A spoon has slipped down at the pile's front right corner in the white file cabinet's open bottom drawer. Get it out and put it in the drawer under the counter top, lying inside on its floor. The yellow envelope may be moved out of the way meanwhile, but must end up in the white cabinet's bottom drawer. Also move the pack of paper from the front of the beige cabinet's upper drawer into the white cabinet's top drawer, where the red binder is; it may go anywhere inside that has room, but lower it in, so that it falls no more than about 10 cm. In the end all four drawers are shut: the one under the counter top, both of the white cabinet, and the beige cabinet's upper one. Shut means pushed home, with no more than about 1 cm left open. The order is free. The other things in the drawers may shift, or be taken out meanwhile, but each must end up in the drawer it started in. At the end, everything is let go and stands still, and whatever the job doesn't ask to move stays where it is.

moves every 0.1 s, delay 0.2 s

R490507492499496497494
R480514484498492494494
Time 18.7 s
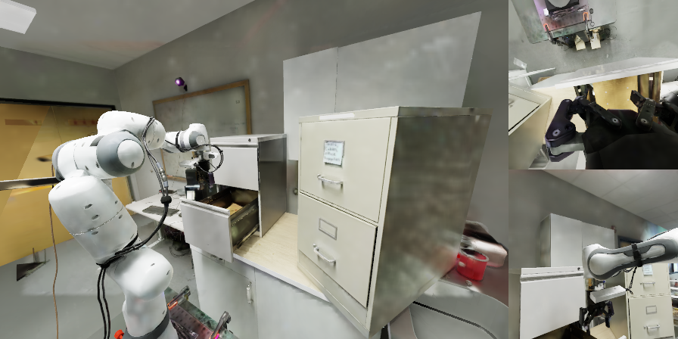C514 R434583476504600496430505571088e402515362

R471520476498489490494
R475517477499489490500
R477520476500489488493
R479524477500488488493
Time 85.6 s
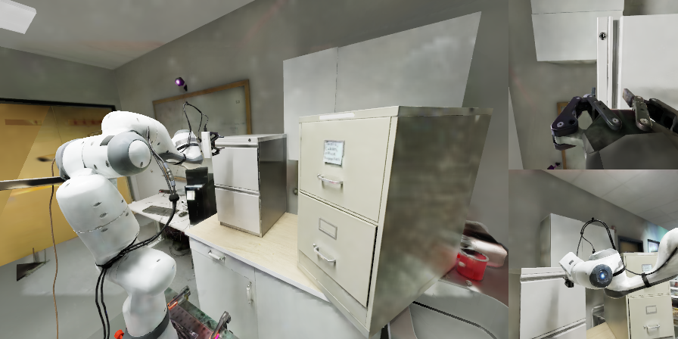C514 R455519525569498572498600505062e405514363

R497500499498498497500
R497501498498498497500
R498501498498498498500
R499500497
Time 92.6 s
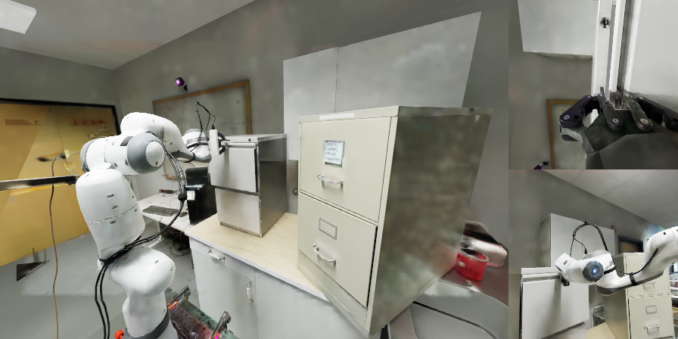C514 R461523535566504575499600495020e410515374

R483473475508502497488
R478479466508502497488
R473484458507502497488
R467489448507502497490
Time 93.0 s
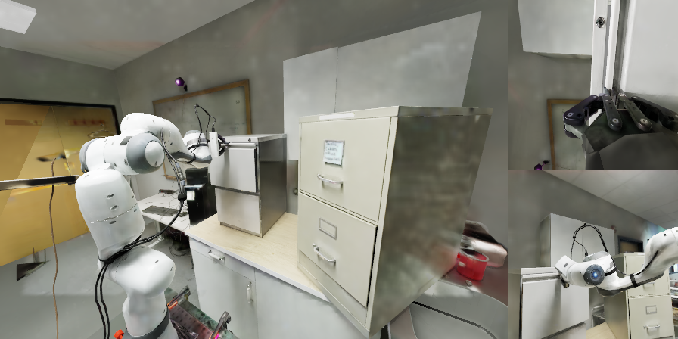C514 R461524535566503575500600496012e409515373

R462494441506502497490
R459496436506502498490
R457499433505502498490
R459501438505502499490
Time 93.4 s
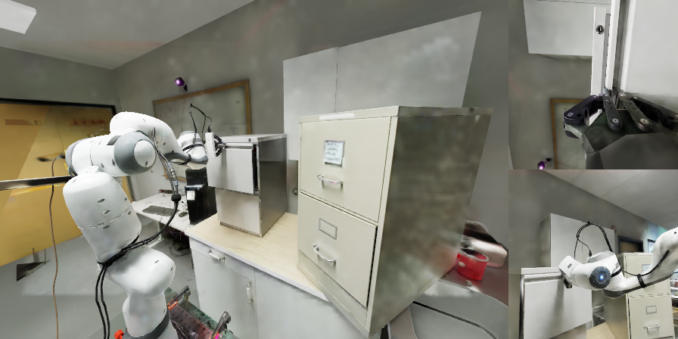C514 R457524528566501575501600498012e406515366

R459501437504502499490
R458502437504501500490
R459503439503501500490
R458503438503501500490
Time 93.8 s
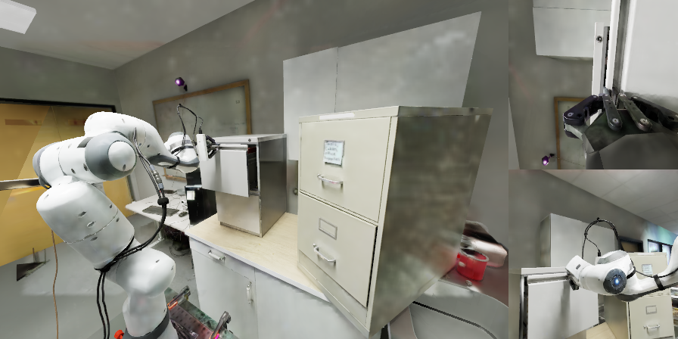C514 R448524514566499575502600500012e399516352

R457503437
R458503439
R457503438
R457503439
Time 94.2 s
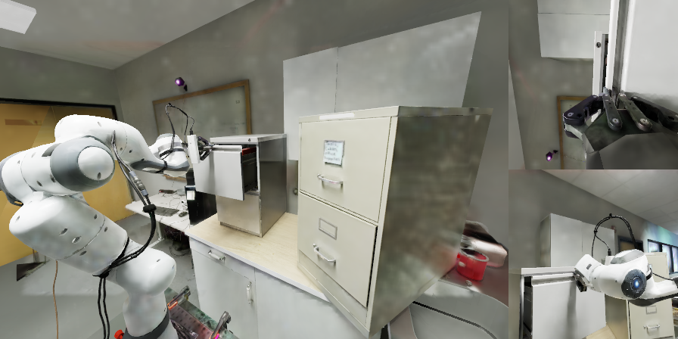C514 R442524504566498575501600501012e395518341

R459503441
R465503452
R468503457
R471503462
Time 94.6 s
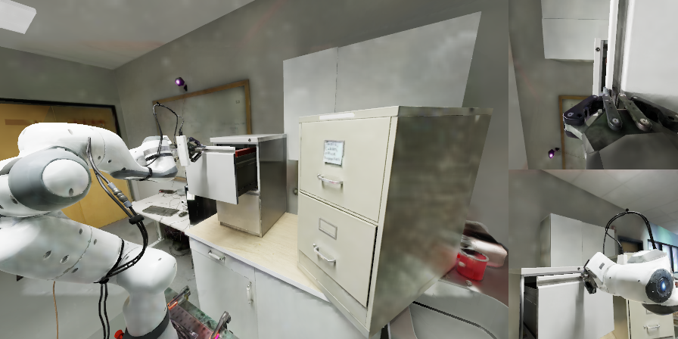C514 R435524492567499574501600501012e392523329

R473503466
R474503469
R476503471
R477503474
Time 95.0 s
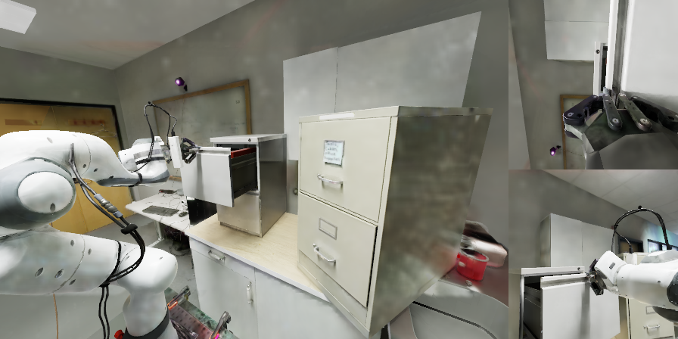C514 R430524484567498574501600501012e390528321

R478503476
R479503477
R479503478
R480503479
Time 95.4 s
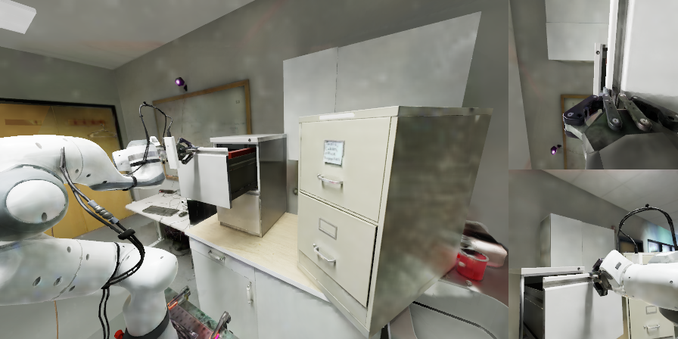C514 R428524481567498574501600502012e390530317

R481503481
R483503484
R484503486
R485503487
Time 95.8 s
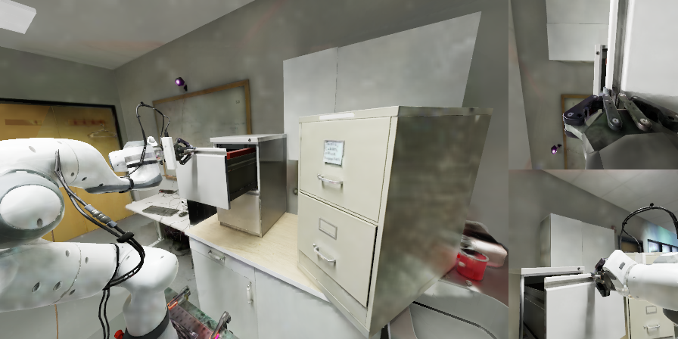C514 R427524478567498574501600502012e390532315

R485503488
R485503488
R485503488
R485503488
R493508494500500500514
R500512500500500500505
R499512499500500500513
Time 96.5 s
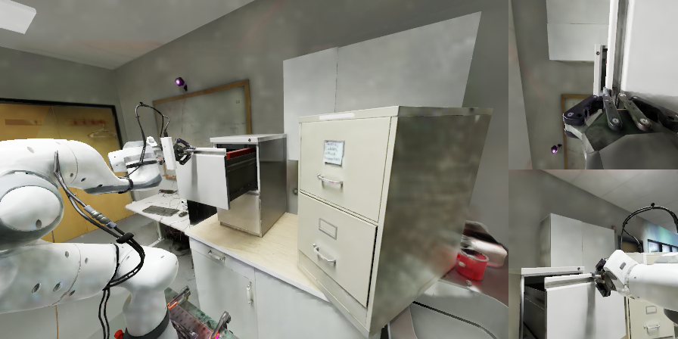C514 R427524478567498574501600502012e390532315

R501512497500501500505
R499510491500501501506
R496508485
R492505478
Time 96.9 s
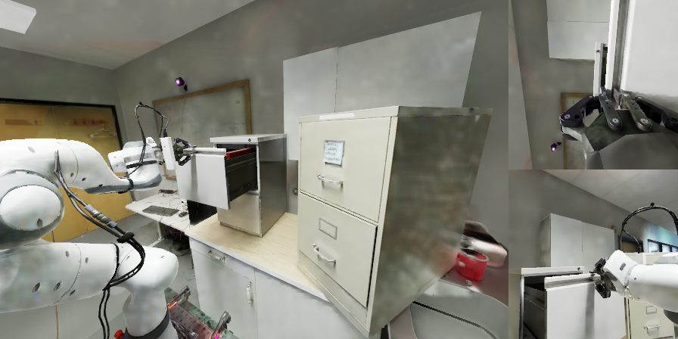C514 R425524479566498575502600501025e391532315

R490503471
R489504463500503501500
R488506456500504501500
R506510453499506502500
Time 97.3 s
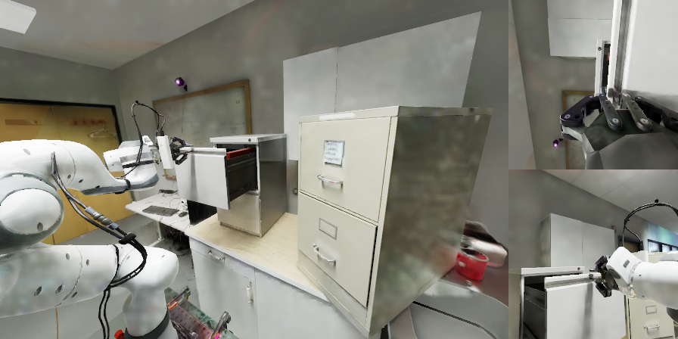C514 R421522477564497577502600502025e392534312

R525515452498508504500
R543520453496509505500
R539521463496508505500
R540522465496507505500
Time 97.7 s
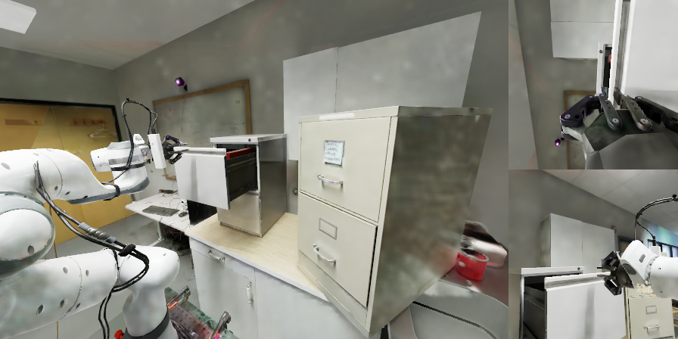C514 R421520467566498575501600502025e394540304

R540523464496507505500
R545524462495508506500
R535523467496507506500
R535523467496506506500
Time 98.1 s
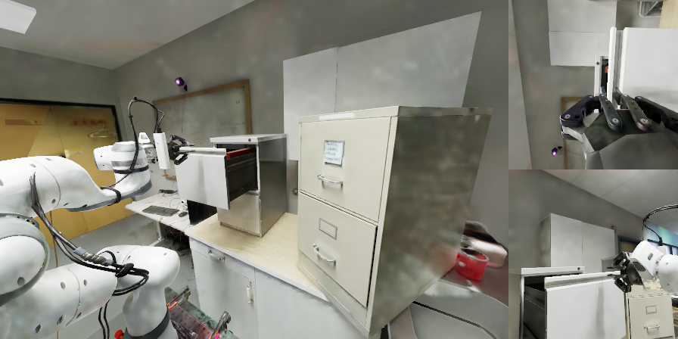C514 R431521461569501573499600499025e396545300

R536524466495506506500
R542525463495507507500
R532525469496506506500
R532525469496505506506
